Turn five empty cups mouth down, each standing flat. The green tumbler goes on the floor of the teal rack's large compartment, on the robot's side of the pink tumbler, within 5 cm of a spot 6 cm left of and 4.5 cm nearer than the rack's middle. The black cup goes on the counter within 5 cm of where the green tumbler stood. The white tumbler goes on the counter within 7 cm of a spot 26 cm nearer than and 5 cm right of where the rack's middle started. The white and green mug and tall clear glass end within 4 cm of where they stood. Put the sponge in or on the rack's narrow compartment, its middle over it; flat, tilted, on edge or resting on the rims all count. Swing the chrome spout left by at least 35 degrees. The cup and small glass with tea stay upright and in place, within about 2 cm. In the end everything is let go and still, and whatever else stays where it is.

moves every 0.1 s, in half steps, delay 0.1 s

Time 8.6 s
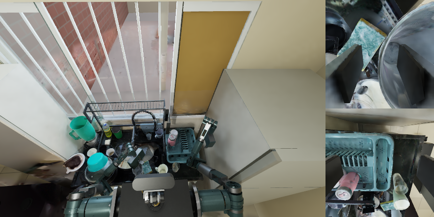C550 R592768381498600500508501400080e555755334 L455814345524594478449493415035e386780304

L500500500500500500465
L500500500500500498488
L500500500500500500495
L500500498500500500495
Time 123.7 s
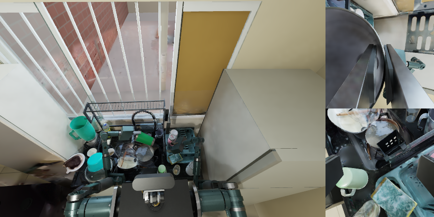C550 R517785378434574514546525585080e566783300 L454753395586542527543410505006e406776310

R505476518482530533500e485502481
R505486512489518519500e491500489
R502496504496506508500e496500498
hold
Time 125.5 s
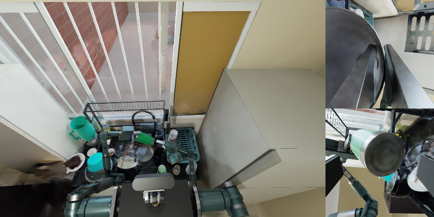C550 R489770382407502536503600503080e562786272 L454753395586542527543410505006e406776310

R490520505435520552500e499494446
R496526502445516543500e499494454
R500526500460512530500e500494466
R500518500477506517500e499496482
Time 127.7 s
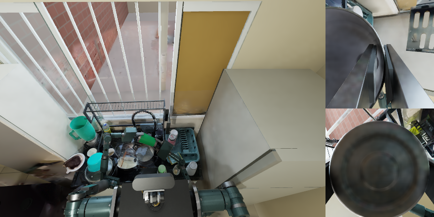C550 R482774385417488554460580456073e571787264 L460755393586542528542410506006e395778306

L500500500500500500529
L500500500500500500529
L500500500500500500513
hold
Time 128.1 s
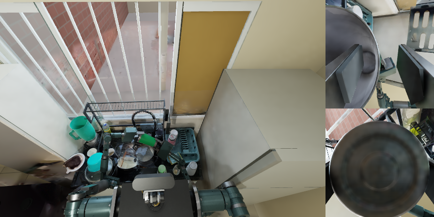C550 R482774385417489555460581457073e571787264 L460755393586542528542409506034e395778307

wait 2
R508502498 L492498504
R516506495 L484494505
R518506495 L482492505
R516506497e534506504 L484494503e466494506
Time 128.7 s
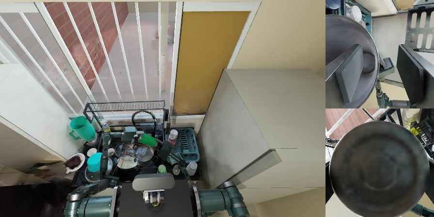C550 R483775384417488554460581456073e573788263 L459754394587541528541409506034e394778307

R514506497e536508506 L484496503e464496504
R512506495 L484498503
R508504496 L492498504
R506492498 L494488502
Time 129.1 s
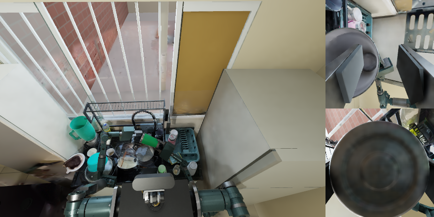C550 R487776383417489554460581456073e578789263 L456753394587541528542409505034e389777308

R506482498 L494476502
R506478498 L494472504
R508478500e521504509 L492472502
R504486500e518502507 L494482502
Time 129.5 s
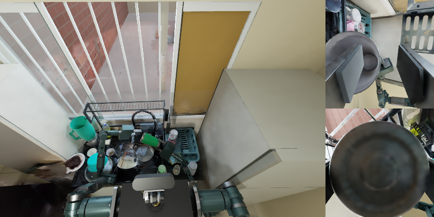C550 R488772383417489555460581456073e580789264 L455748395587541527542409506034e388775311

L498494502
hold
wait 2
R500498498502498500490e500500502
R502492496508496496490e500500504
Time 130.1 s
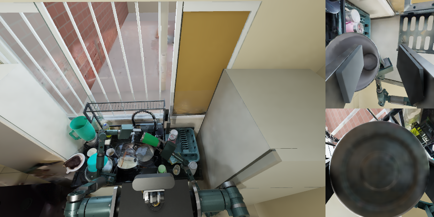C550 R488771383417488554460581457073e581789265 L454747395587541528542409505034e388774312

R502488494517492489490e497500510
R505482490527488484490e497502516
R509480487533488480490e497502518
R511484483535484476490e497502520
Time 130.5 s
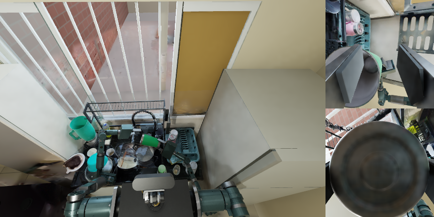C550 R489768380412489546472590467073e581789267 L454747395587541528542409505034e388774312

R517490479540480472490e494502526
R523498479542480470490e494502528
R529506478542480466490e496500530
R536514474542478464490e496500530
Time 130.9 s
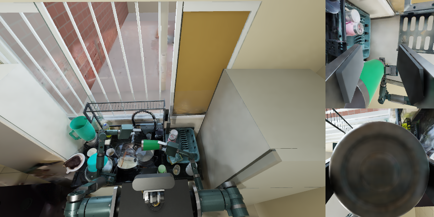C550 R492768375404499529497600494073e580790273 L454747395587541528542409505034e388774312

R544522473540476464490e494500532
R552530475536476464490e494498532
R560532476532476466490e496498532
R564534474528476468490e498498532
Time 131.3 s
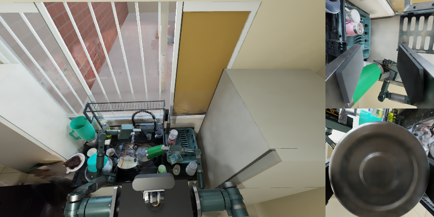C550 R502774368403520512523594525073e579790279 L454747395587541528542409505034e388774312

R566532476524478469490e498498530
R565530478520478471490e496498528
R561526478516480475490e496496526
R555518479511484481490e499498520
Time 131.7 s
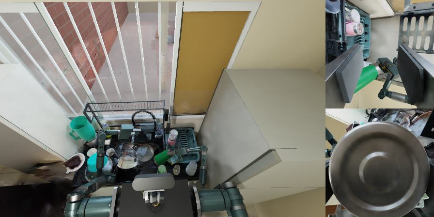C550 R517782362409542500537581546073e578789285 L454747395587541528542409505034e388774312

R545514483507488484490e499498516
R533508488505492490490e499498512
R519504491502494494490e500498506
R506502496e500500504
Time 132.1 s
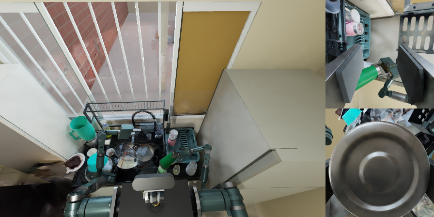C550 R525785359414551495541574553073e578789288 L454747395587541528542409505034e388774312

hold
hold
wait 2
R502500504504498498490e500500504
R501504516511496491490e497496516
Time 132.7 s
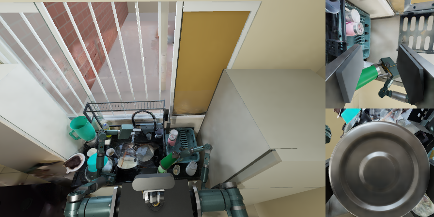C550 R526785359415552494542573554073e578788290 L454747395587541528542409505034e388774312

R504510530517494481490e494492534
R507508545524490473490e491486548
R513504557528486468490e490480560
R520498565530486464490e490476566
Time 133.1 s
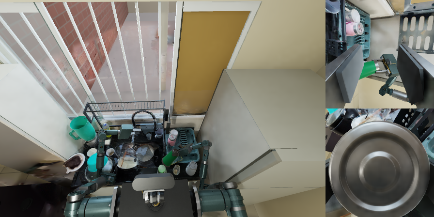C550 R528787366426567498549557566073e577786297 L454747395587541528542409505034e388774312

R528490570532486460490e490472568
R532480572532486460490e490468568
R536472568528486462490e488466563
R538468560524488463490e491466558
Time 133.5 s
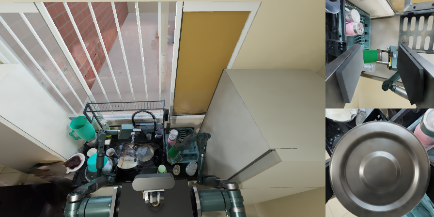C550 R535785382449586510554523581073e575780311 L454747395587541528542409505034e388774312

R533466552520492469490e493470548
R526472538515494477490e494476534
R515480521509496487490e497486520
R504492508e500494508
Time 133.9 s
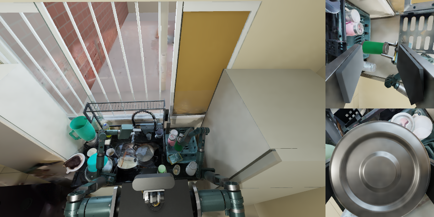C550 R542779392467593519551501586073e573775320 L454747395587541528542409505034e388774312

R500498502
hold
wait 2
R493530514e501506490
R480586539e500518472
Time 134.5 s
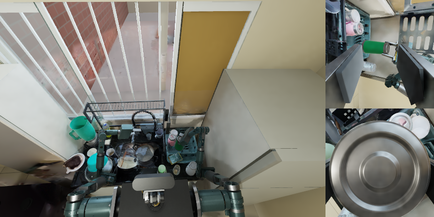C550 R542780393468593520551499586073e573774320 L454747395587541528542409505034e388774312

R478600535e500518470
R489552509e501510484
R498510498
hold
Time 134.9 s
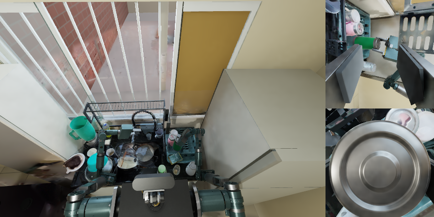C550 R539794398468593519551500586073e573777316 L454747395587541528542409505034e388774312

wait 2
R496512502
R492522506
R494516504
R498518500
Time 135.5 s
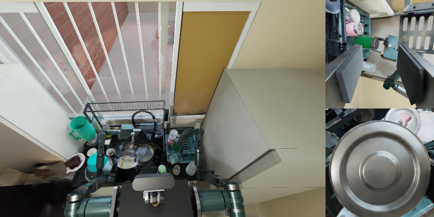C550 R538796399468593519551500586073e573778315 L454747395587541528542409505034e388774312

R500524500e521510491
R500528498e525510491
R502530498
R502526498
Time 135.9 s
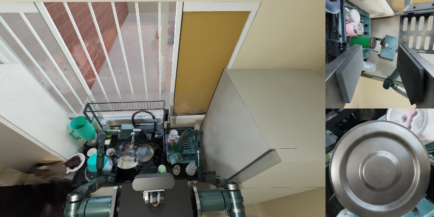C550 R538802399468593519550499586073e576779314 L454747395587541528542409505034e388774312

R500524498
R500526500
R500528500
R500528498
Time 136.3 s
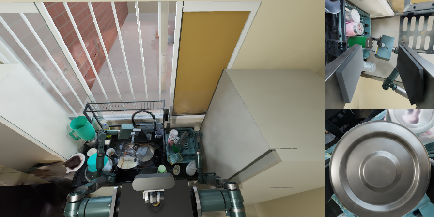C550 R537807399468593519551500586073e576780311 L454747395587541528542409505034e388774312

R500526498
R500518498
R500512500
R500508500
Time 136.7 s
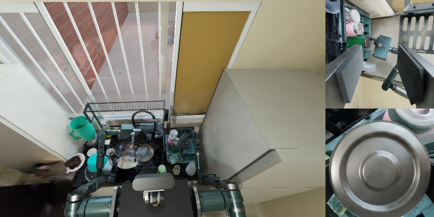C550 R537812399468593519551500586073e577781309 L454747395587541528542409505034e388774312

R500504500
R500502500500500500514e510502501
R500500500500500500509e510502501
hold
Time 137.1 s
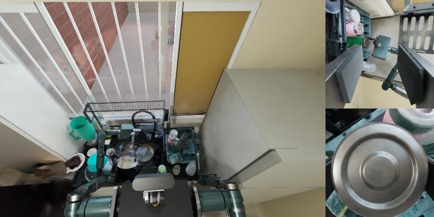C550 R537812399468593519550500586080e578782309 L454747395587541528542409505034e388774312

hold
hold
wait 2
R500488500
R502476500
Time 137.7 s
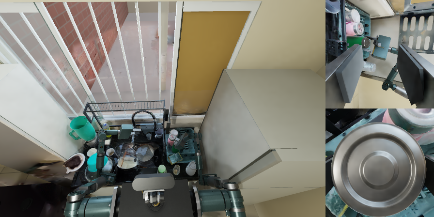C550 R537812399468593519550499586082e578781310 L454747395587541528542409505034e388774312

R500472500
R500474500
R500482502
R500482502
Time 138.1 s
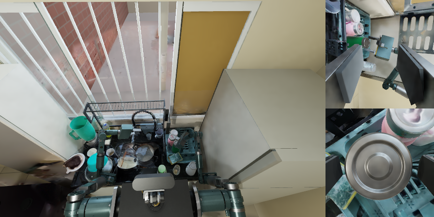C550 R537807399468593519550499587082e578780312 L454747395587541528542409505034e388774312

R500476500
R500472500
R500472500
R500482502
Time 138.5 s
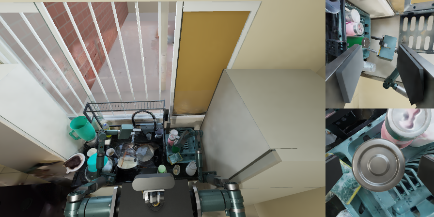C550 R537802399468593519550499587082e577779314 L454747395587541528542409505034e388774312

R498494502
hold
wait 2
L494506506502500504500e500500502
L475522523503496510500e500498502
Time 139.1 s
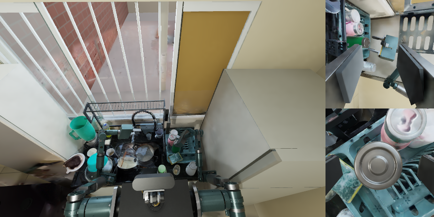C550 R537800399468593520550499586082e577779315 L454747395587542528542409505034e388774312

L447544541507490518500e500498504
L421564553508488529500e498496504
L396580558506488536500e497492510
L372592556503490542500e499490512
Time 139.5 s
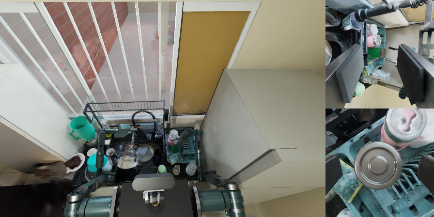C550 R537800399468593520550499586082e577779315 L440758405575555536557418505034e388774313

L355598545501492546500e499490512
L342600529495494550500e497490512
L337600506489496549500e497488512
L339594486483500547500e499490512
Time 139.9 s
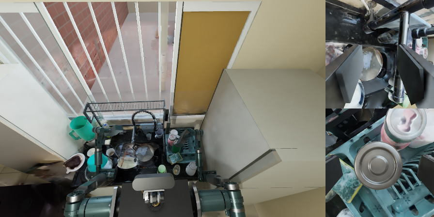C550 R537800399468593520550499586082e577779315 L407781413548579538583445509034e387771315

L346588465477504543500e499488512
L359576449474508536500e499488512
L377564439470510532500e499488512
L398548434470510526500e499490510
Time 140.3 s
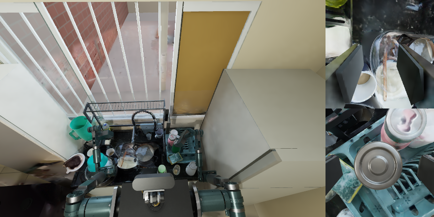C550 R537800399468593520550499586082e577779315 L373799404520596521597477511034e387769318

L418538435473508518500e500492508
L439528444477508513500e502494506
L458518457483506509500e502496504
L477508477490504505500e500498502
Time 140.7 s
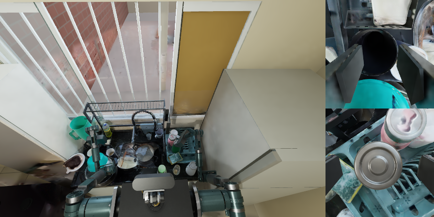C550 R537800399468593520550499586082e577779315 L356807391507600501599493508034e387767320

L492502492e498498502
hold
hold
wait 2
L502512500500500500485
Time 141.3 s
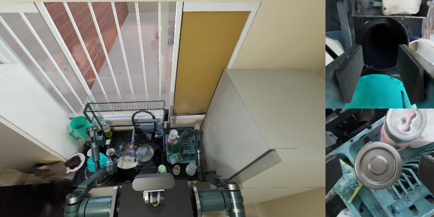C550 R537800399468593520550499586082e577779315 L354808389505600498600495507034e387767320

L502524500500500500485
L502528498500500500495
L502528498
L502528498
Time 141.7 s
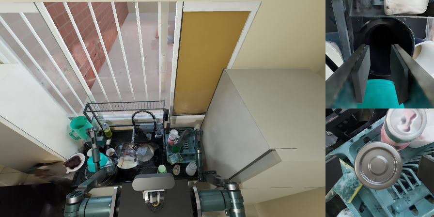C550 R537800399468593520550499586082e577779315 L354812389505600498600495506020e387768318

L502528498
L502528498
L502528498
L502528498
